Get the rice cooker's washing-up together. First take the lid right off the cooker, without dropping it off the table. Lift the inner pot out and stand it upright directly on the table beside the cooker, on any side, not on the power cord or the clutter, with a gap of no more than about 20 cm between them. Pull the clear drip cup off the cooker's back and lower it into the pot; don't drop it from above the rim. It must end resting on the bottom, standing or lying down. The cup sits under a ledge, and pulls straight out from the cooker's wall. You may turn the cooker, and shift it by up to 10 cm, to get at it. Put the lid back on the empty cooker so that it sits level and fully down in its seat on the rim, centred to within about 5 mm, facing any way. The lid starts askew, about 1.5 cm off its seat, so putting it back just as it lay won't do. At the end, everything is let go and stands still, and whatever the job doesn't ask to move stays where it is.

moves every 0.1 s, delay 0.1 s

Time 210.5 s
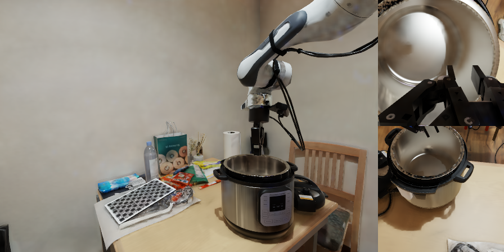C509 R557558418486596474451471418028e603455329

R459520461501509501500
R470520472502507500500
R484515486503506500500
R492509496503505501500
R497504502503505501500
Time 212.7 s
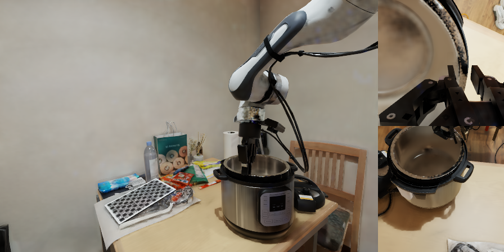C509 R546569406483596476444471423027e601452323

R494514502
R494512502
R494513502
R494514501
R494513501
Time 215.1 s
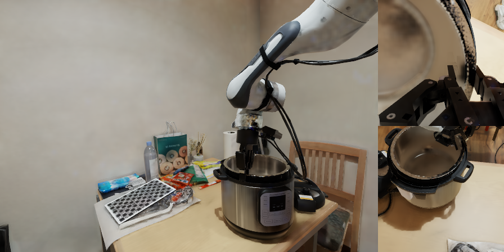C509 R544574407483596477445471422027e600454326

R502501497499500499474
R502502498500500499478
R502502498500500499479
R502502499500500499479
R502502498500500499479
R502502499
R502502499
R502502499
R502502498
R501497497
R500492496
R500489496501500498490
R500485495503500497490
R500482496506500495490
R500478496508501494490
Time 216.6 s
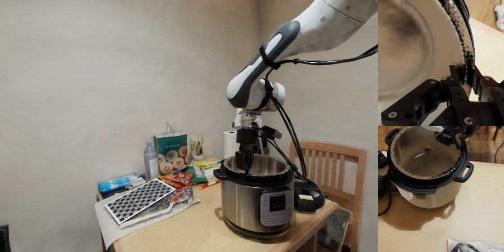C509 R544574407484596476445471421022e600454326

R501475497510501494490
R501471497511501494490
R501468497513501495490
R501464498514501495490
R500460498515501495490
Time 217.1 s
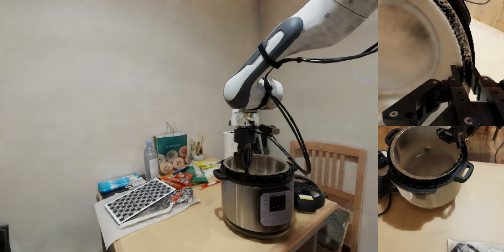C509 R545573407493598483443482420018e599453323

R499457498515500495483
R498454497514500496484
R498449498513500497484
R496444497510500499490
R496440497508501501490
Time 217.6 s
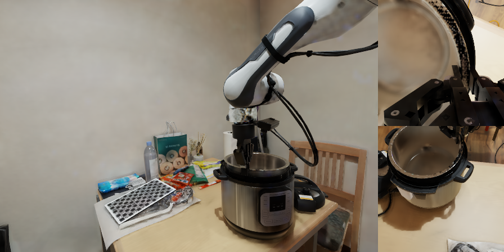C509 R546567408502600494443496418015e600450317

R496435497507500502490
R496432498506500502490
R496431498505500501490
R495431498505500501490
R495435498504501501490
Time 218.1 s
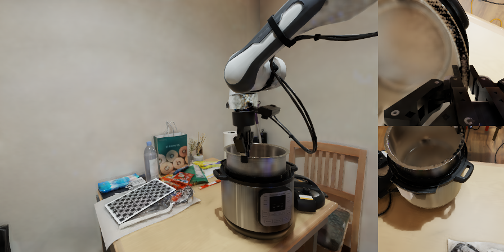C509 R546556408502600496443498418015e602448313

R495439498504501502490
R495443498504501502490
R496445497504501502490
R495446497502501503490
R495445496500501504490
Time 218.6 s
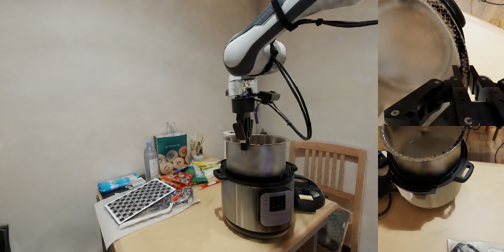C509 R546546408502600497443498418015e603447310

R495445496497501506490
R495444495495500508490
R494441494492500510490
R493439493490500511490
R494434496491500510490
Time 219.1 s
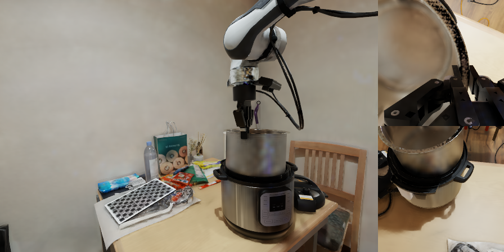C509 R546534407495599488442488420015e604447310

R495431499493499509490
R497425503496500507490
R499420505499500504490
R500422505501500503490
R500425506502501503490
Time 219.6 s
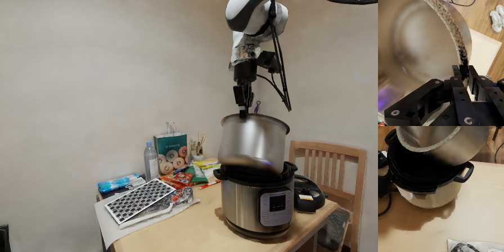C509 R545516405490597479444477420014e604448312

R500437506502501502490
R500448507502502502490
R500461507502502502490
R501470507503503502490
R501474506503503502490
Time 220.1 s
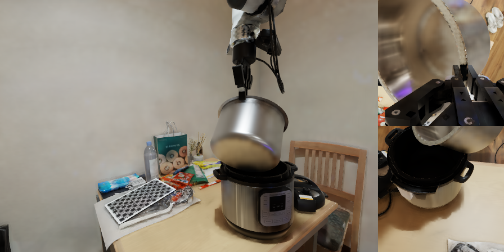C509 R544505405490597479445477420013e604448313

R502475504503503502490
R502474504503503502490
R503474503503503502490
R503476502502502502490
R502483500
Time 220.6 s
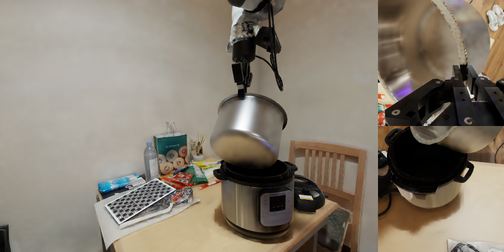C509 R545501407488597481444478420013e604448314

R501491498
R500498497
R500502497
R500503498
R500503498
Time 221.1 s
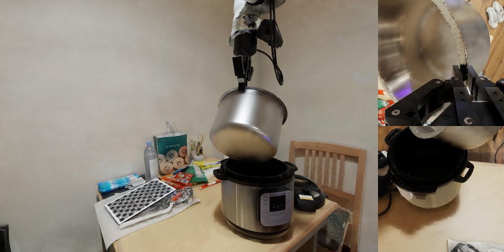C509 R545498407487597481444477420013e604448314

R500503498
R500503498
R500503499
R500502499
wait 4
R493501493501496500490
R486502486501492500490
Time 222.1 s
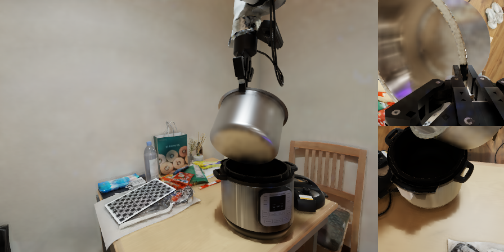C509 R545499407488597480444477421013e604448313

R476504477501486500490
R470506470501482500490
R474506473501483500490
R475507473501482500490
R476507474502481500490
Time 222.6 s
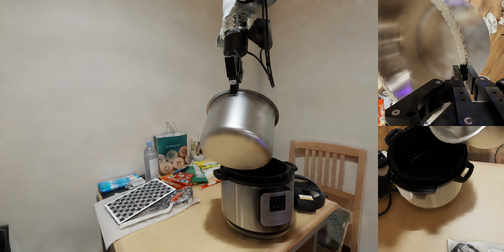C509 R535500397490597478457476413013e603448311

R479506478502483500490
R477507477502482500490
R475507475502481500490
R478507479503482499490
R476508479503481499490
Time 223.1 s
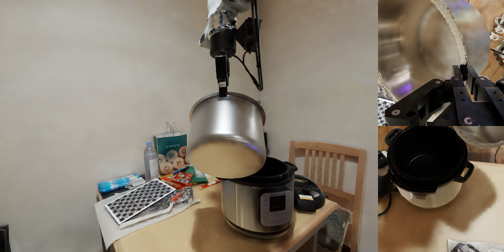C509 R523502384494597475479474406013e601447309

R475509479503480499490
R477508483503482500490
R474515488503482500490
R470522494503482500490
R469527499503483499490
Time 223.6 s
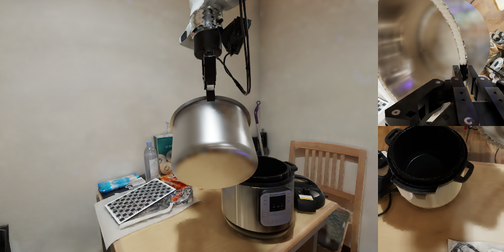C509 R514504374499597475497475403013e598448308

R469535509502486499490
R471540518502488499490
R473541525501490499490
R476541532502492500490
R477540537502495500490
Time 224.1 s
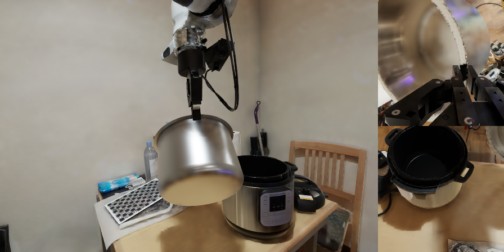C509 R504519374503597475511475404013e592451313

R478537539502496500490
R479536540502497500490
R479537540501497500490
R479537540501497500490
R480538541501497499490
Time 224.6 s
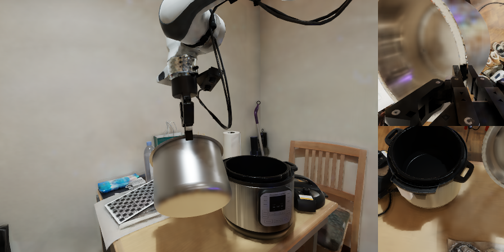C509 R499533383503597476513475404013e586457321

R479539542502497499490
R479539541502497499490
R479539541502497500490
R479540541502498500490
R479540540502498500490
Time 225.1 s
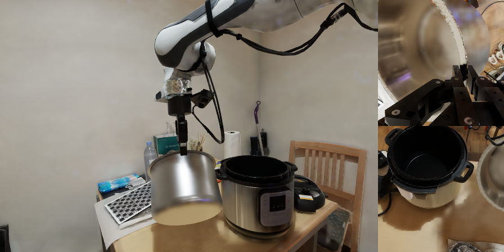C509 R494545393503597475513475404013e580464330

R481541538502497499490
R481542535502497499490
R486539524502497499490
R490535514502497499490
R495527504502497499490
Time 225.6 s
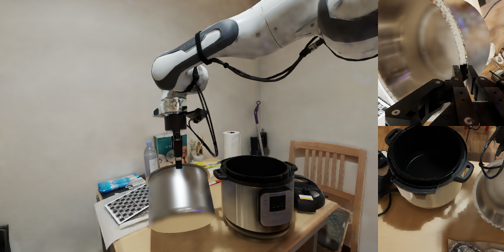C509 R489560401502597475513475404013e575474337

R499520498502497499490
R502515493502497499490
R505513489502498498490
R508511485502498498490
R510508482502498498490
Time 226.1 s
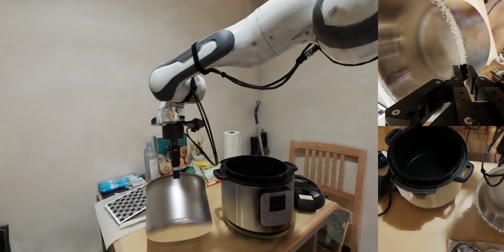C509 R487566399502597475514475404013e573475337

R511505480
R512505478
R512506476
R512507475
R513510472502500499490
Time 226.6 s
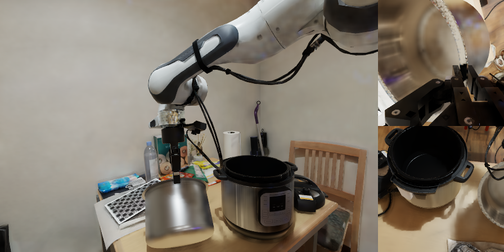C509 R488567393503597477515477404013e575470333

R513512469
R514516464503500499490
R515519460503500499490
R516523456504500499490
R517526455505500499490
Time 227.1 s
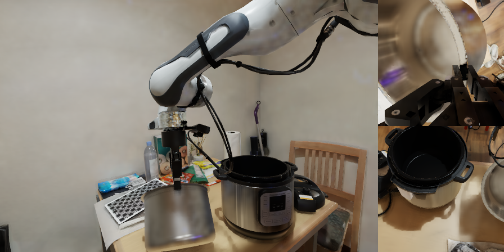C509 R489568384501598481515481403013e578464327

R518531453505500499490
R519535453506500498490
R520539455506499498490
R520542458507499498490
R521544463507499498490
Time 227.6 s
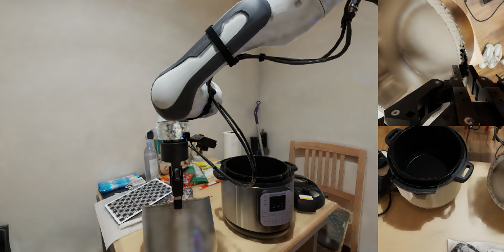C509 R490574366500599487514488402014e582457318

R520546468508499498490
R518537480506499498490
R516533485506499499490
R513529489505499499490
R511522493505499499490
